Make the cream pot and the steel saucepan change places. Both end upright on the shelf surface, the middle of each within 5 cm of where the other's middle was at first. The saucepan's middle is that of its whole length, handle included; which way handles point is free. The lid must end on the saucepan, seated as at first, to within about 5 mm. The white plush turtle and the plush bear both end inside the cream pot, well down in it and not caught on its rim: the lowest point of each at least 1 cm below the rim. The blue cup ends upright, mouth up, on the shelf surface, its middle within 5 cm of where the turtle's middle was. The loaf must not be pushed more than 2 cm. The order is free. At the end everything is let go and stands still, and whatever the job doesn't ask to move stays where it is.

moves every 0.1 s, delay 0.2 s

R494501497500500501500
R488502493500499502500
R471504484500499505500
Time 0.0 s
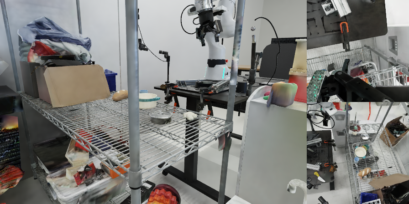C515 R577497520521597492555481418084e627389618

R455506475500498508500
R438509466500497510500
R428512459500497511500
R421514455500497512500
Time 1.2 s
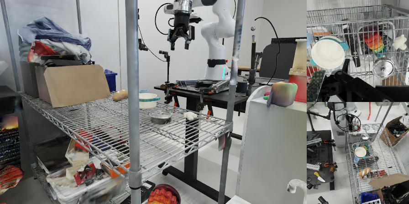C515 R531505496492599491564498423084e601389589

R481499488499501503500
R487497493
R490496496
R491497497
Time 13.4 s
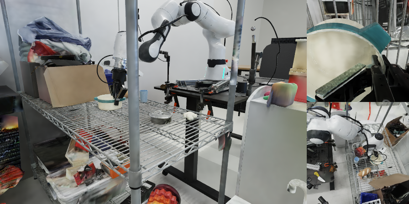C515 R455568486485598486564499423005e546451562

R499499502
R499499503
R500499503
R501499502
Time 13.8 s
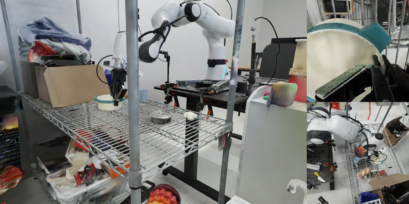C515 R454568485484598486564500423005e546452561

hold
hold
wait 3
R501498501500500500540
R501497501500500500540
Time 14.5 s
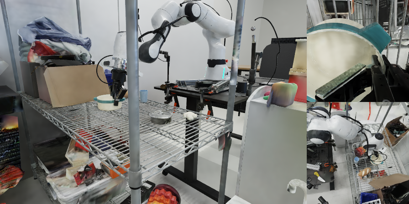C515 R454568485484598487564500423005e546452561

R501489501500500500540
R501483501500500500540
R505469500500506498536
R509459499500511497527
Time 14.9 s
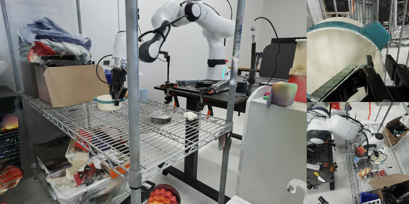C515 R454567485484598487564500423026e546451561

R524459488500521494520
R537463478500529493511
R554477465501537491500
R564491457501542490500
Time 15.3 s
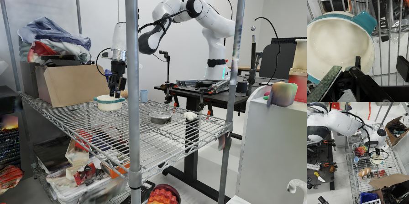C515 R455556482485598487556497417056e549446560

R569501454501545489500
R568506453500547490500
R560507458500545490500
R552506462500542491500
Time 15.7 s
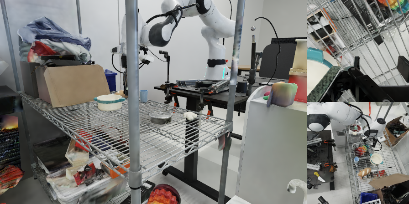C515 R474552467491599491519493402057e557441552

R536505472501533493500
R523505479501526495500
R509506489501517497500
R500507495500510499500
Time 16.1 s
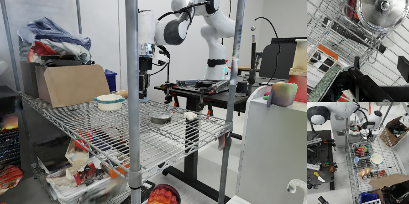C515 R491552455497600493482492402057e564441545

R496508499500506499500
R495508499500505500500
R496508498500504500500
R497508498500504500500
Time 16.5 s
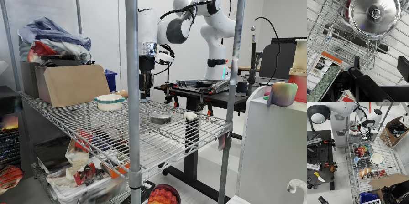C515 R493552454498600493474493404057e566442544

R497507498
R498505498
R498503498
hold
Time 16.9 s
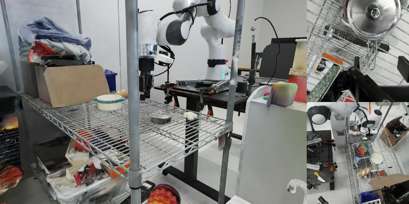C515 R493554454498600493471493405057e565443544

hold
hold
R500499502
R501499502
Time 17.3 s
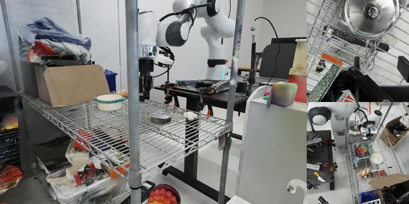C515 R492554453498600493470493405057e565445543

R501499502
R501499502
R502499501
R502499501
R502499501
hold
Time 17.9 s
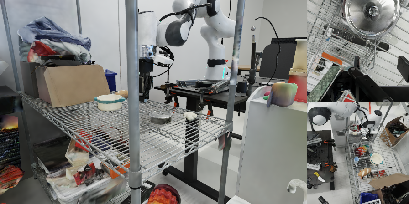C515 R492554453497600493470493405057e565445543

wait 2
R501507501
R502515500
R503528500
R503540498
R501542497
R497539494
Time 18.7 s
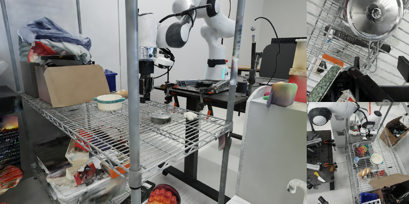C515 R493557454499600494470494405057e565446543

R494533491498501502500
R492527490497501502500
R492518489497501503500
R492512489497500503500
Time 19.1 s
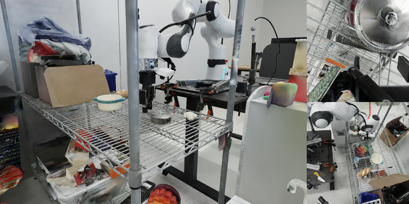C515 R495568456500600496470497405057e564451542

R492507489497500503500
R492505490497500502500
R493504491497500502500
R494505492497500502500
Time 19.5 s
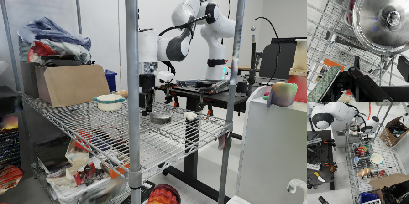C515 R495570455500600496470496405057e564454542

R495505493
R496505495
R498503497
R499500498
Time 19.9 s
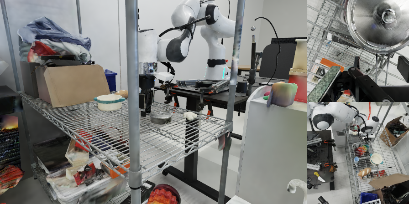C515 R493571454498600494470494405057e563455542

hold
R501498500
hold
R501499501
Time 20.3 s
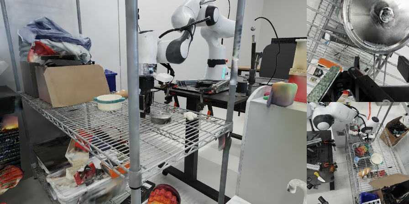C515 R493572453498600493470493405057e563457541

R501499502
R501499502
R501499502
R501499502
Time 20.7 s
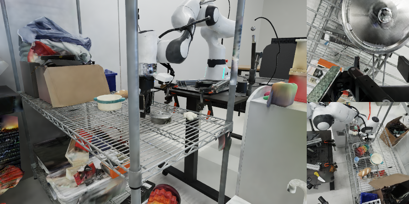C515 R493572453498600493470493405057e563457541

R501499502
R501499502501500500460
R501499502501500500460
R501499502501500500460
R501499502501500500460
R502499501501500500462
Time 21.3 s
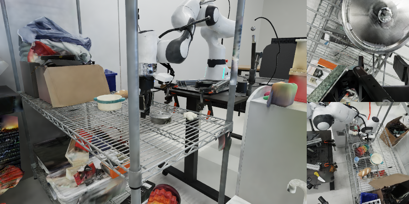C515 R493572453498600493470493405042e563457541

R502499501501500500471
R502495501501500500479
R502491501501500500479
R502482501501500500479
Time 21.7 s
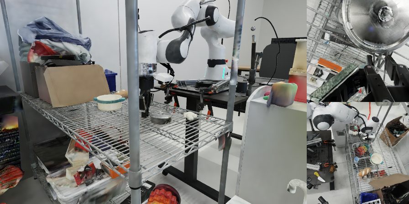C515 R492572453498600493470493405021e563456541

R502474502
R502472502
R503474504
R504482504
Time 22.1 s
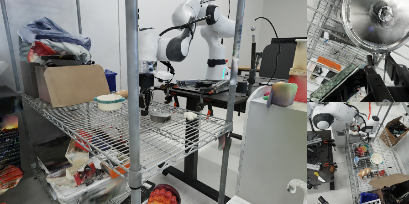C515 R492568452497600493470492405021e564455541

R504490505
R504495505
R504497504
R503497503
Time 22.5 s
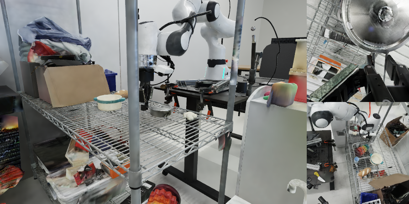C515 R492564452497600493470492405021e564451542

R503496503
R502496502
R502497502
R501498501
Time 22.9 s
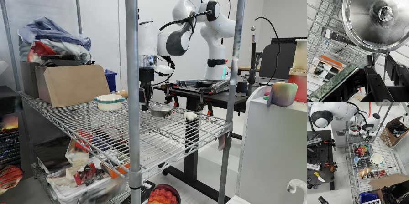C515 R493564453497600494470493405021e564451542

hold
hold
hold
hold
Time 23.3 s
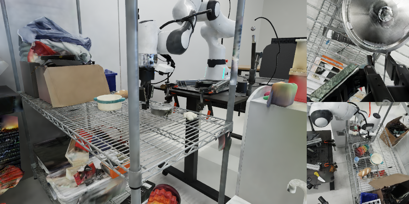C515 R493563453498600494470494405021e565449542

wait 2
R498500505499498500490
R497500511499497500490
R493500527499492500490
R489498540499487500490
R485497556498482500490
R484495566498479500490
R487494571497477500490
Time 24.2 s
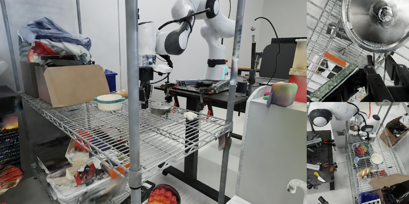C515 R491564461498600496476496403021e563446544

R490493572497476500490
R493494570497476500490
R493495569497475500490
R495502557497477501490
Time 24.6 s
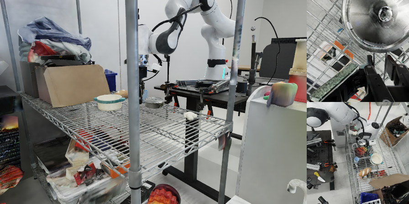C515 R485564482501600496495496400021e559436553

R495509546497479502490
R498514526497484502490
R499518510497488502490
R500517498497491502490
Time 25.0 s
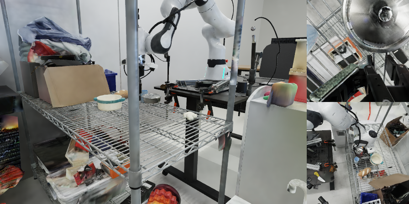C515 R482565502503600496513495401021e556429562

R497516492497493503490
R494513490497495503490
R492510491497496503490
R491508491497496503490
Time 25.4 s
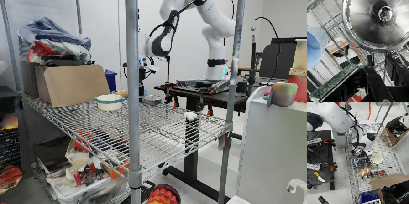C515 R484569505504600496519495402021e554429564

R491506491497496503490
R491505491497496503490
R491505491497496503490
R492505493498497503490
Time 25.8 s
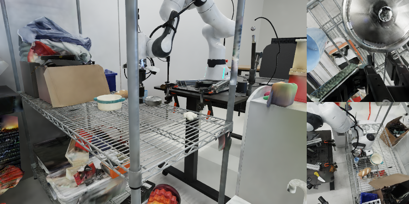C515 R484570504504600495519495402021e554430563

R493504495
R494503497
R496501497
R498500498
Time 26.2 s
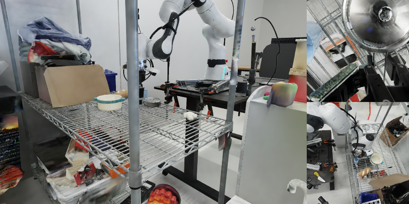C515 R483571503502600494522493403021e553431564

hold
hold
hold
hold
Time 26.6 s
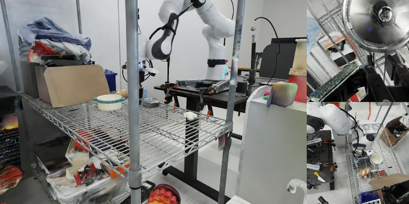C515 R482571502501600493523493403021e553432564

hold
R501499501
R501499501
R501500501
R501499501
R501498501500500499529
R501497501500500499529
R501488501500500499529
R502480501500500499522
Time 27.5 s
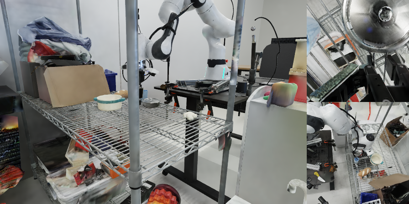C515 R482571502501600493523493403024e553432564

R500462502501501501514
R498446504501501501506
R481443510502502504500
R466445517503503506500
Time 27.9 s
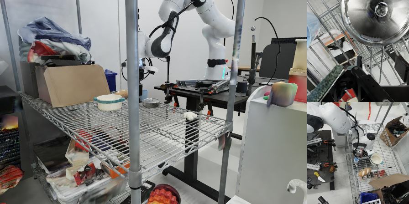C515 R481569501500600492523493403050e553431564

R445461525503504509500
R429476527504505510500
R423489525503505510500
R421497521503504510500
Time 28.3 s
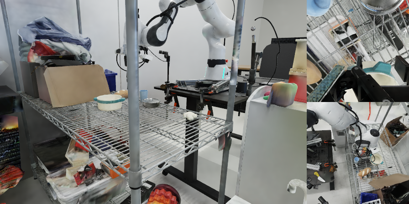C515 R468552504492599493522495403050e555425567

R435503514502503508500
R449506508502502506500
R469507502502501503500
R483505499
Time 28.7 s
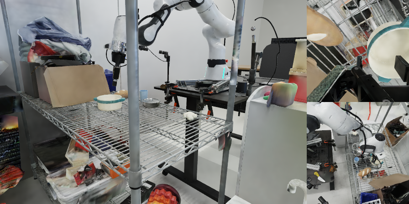C515 R447548512481598495518498402050e551430567

R491503498
R495502499
R497501500
R498501500
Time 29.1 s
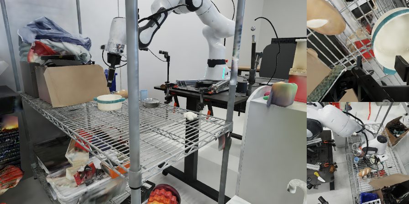C515 R442549512479598496517499402050e549435567

R498501501
hold
hold
hold
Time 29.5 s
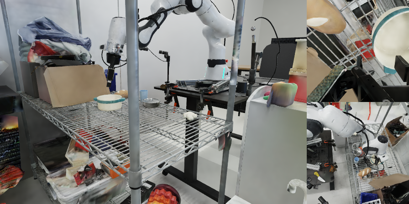C515 R441549512480598496517500402050e549436567

hold
hold
hold
hold
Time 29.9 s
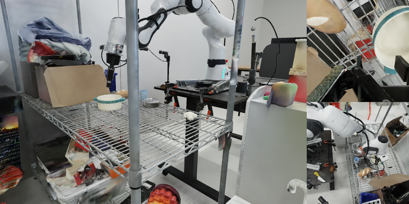C515 R441550512480598497518501402050e549436566

hold
R502506500
R502512500
R503525500
R503535499
R501536498
R498533496
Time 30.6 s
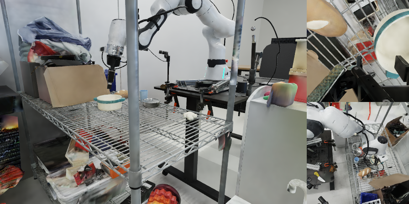C515 R442553512481598498518501402050e548438566

R495527495498500503500
R494523495498501503500
R493520495498501503500
R493518495498501503500
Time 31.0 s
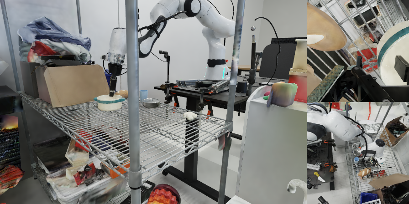C515 R444563513482598499518502402050e547443565

R494513495497501503500
R494507496497501503500
R494503496497501503500
R495500496498501502500
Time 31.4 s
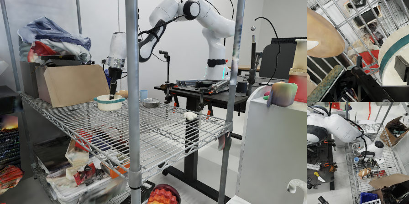C515 R444568513482598499519502402050e546446564

R495500496498501502500
R495500497498501502500
R496501497
R498502498
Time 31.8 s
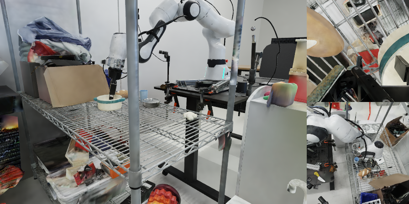C515 R443568512481598498519502402050e546447564

R499502499
hold
hold
hold
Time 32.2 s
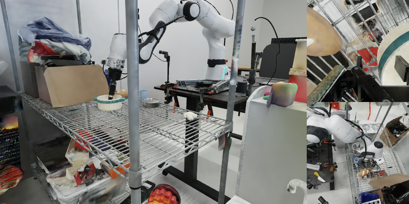C515 R442568512479598497518501402050e546447564

hold
hold
hold
hold
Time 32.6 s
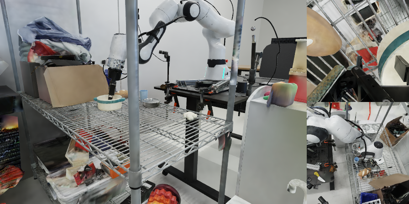C515 R442568512479598497518501402050e546448564

R501499500500500500460
R501499500500500500460
R501499500500500500460
R501499500500500500461
R501499500500500500470
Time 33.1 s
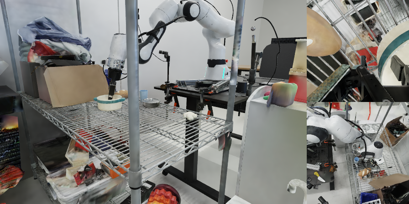C515 R442568512479598497517500402034e546448564

R501499500500500500478
R501499500500500500487
R501500501500500500494
R502496501500500499495
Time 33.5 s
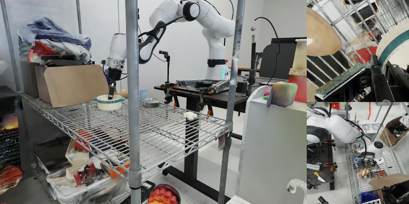C515 R442568512479598497517500402005e546447564

R502491501500500499495
R502481501
R502471502
R503468502
R505469504
R508478505
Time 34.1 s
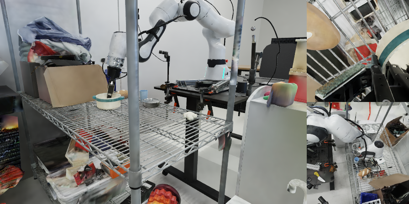C515 R441565511478597496517499401005e546446564

R510487506502500497495
R510493506502500497495
R510496506502499497495
R509495506502499497495
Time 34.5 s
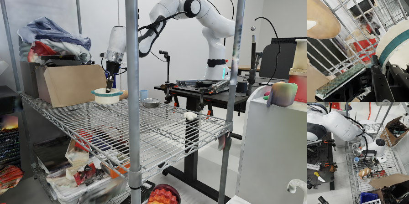C515 R440559510477597495517499401005e547443565

R509494505502499498495
R507494504
R506495503
R504497502
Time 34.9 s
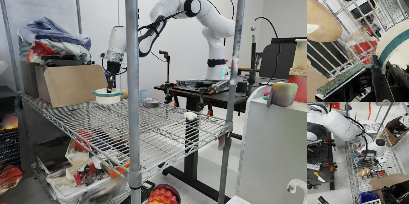C515 R441559511479598496517500401005e547442565

R502499501
hold
R499502500
R498502500
